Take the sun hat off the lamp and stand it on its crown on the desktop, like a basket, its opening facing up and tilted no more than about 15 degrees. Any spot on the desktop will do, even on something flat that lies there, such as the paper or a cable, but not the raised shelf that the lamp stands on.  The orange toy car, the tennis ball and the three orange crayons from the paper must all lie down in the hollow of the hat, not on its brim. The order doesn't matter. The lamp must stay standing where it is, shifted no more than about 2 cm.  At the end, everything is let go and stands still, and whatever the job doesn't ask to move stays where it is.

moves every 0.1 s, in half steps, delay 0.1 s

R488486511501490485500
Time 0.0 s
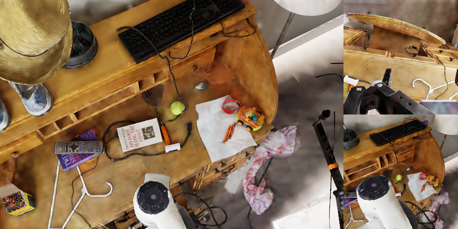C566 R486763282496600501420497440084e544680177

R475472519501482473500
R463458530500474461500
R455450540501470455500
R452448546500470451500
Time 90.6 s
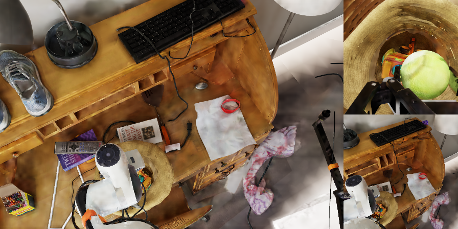C566 R456808319500600500406500533062e500688222

hold
R502530498
R504560499
R504568499
R507582503
R505584503
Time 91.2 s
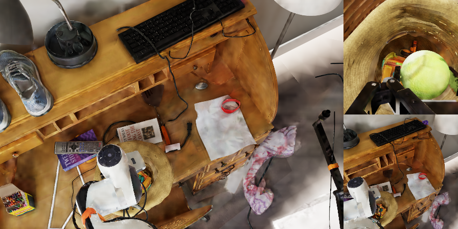C566 R456815319500600498406501533062e497690224

R505580503
R502556502
R502546502
R500536502
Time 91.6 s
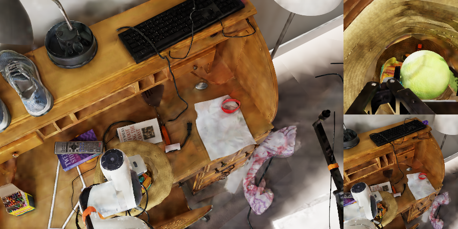C566 R457826319501600498406502533062e492694227

R500532502
R500530502
R500528502
R500526500
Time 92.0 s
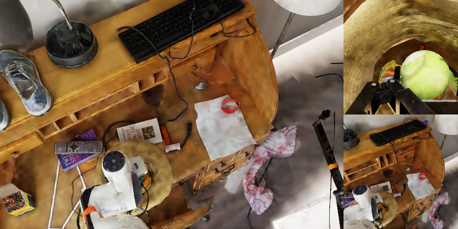C566 R457830319501600498406502533062e491696229

R500524500
R500522502
R500522502
R500516502
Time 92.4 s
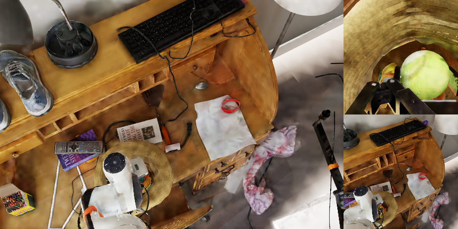C566 R457833319501600498406502533062e490697230

R500510502
R498504502
hold
hold
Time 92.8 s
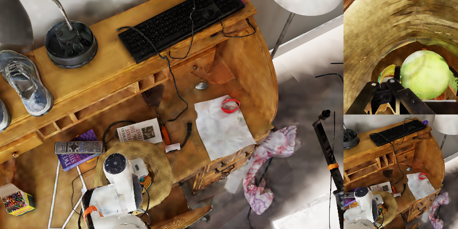C566 R457834319500600499406501533062e489698231

hold
R503500495
R503498495
R501496496
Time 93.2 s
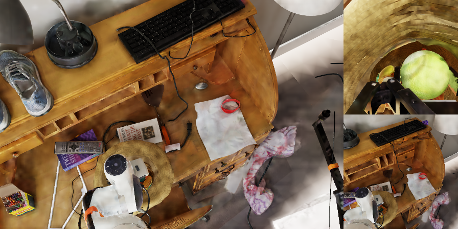C566 R457835319500600500406500533062e490698231

R499494496
R499494496
R499494496
R499494496
R499496496
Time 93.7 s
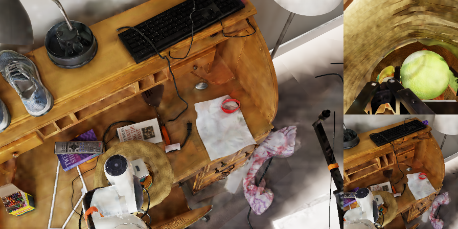C566 R457835319500600500406500533062e490698231

hold
R500500498500500498517
R502500500500500498517
R502502500500500498517
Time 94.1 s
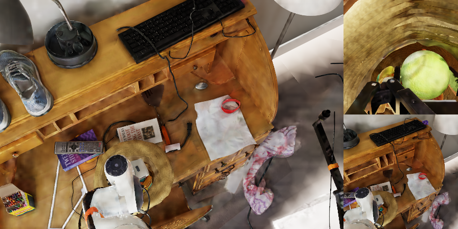C566 R457834319499600500406500533067e490697230

R502502500500500498511
hold
hold
hold
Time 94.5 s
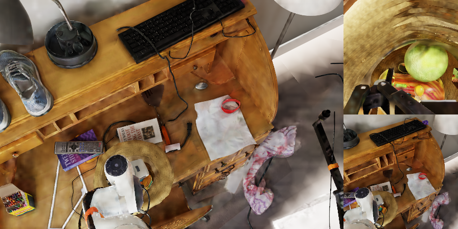C566 R457834319499600500406500533078e490697230

hold
hold
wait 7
R500452502
R500402502
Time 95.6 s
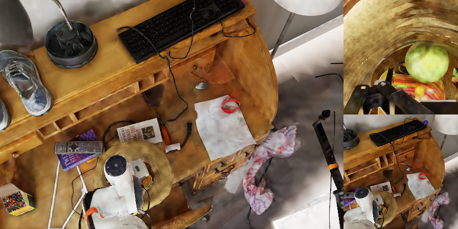C566 R458834319501600500406501533078e491696229

R496356503
R494326499
R495318495
R498320492
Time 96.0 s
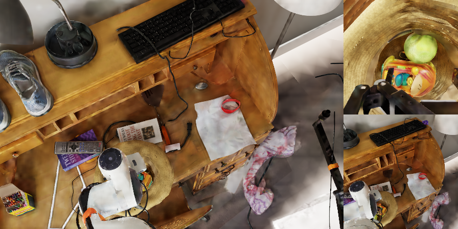C566 R457813320502600500406502533078e497690224

R498376492
R498430492
R497476495
hold
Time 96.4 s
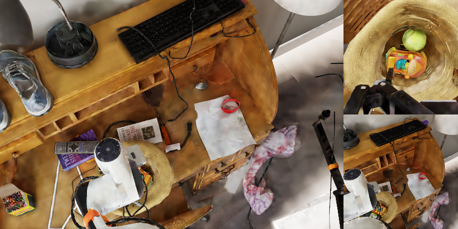C566 R458797319500600500406500533078e505685219

R496506499
R496504501
R498502502
hold
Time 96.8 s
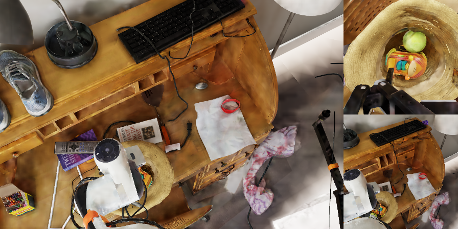C566 R457798318500600499406501533078e505685219

R499500504
R499498504
R499498504
R499498504
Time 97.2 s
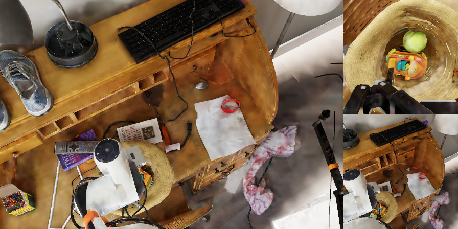C566 R457798318500600499406501533078e505685219

R499498504
R497498505
R496500503
R498500502
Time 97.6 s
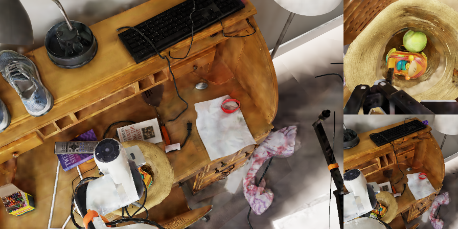C566 R457798319500600500406500533078e505685219

hold
hold
hold
hold
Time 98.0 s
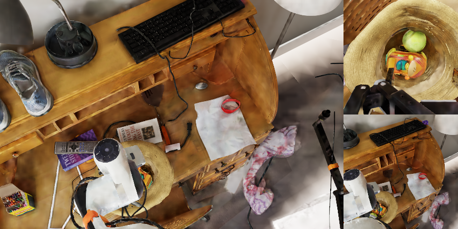C566 R457798319500600500406501533078e505685219

done
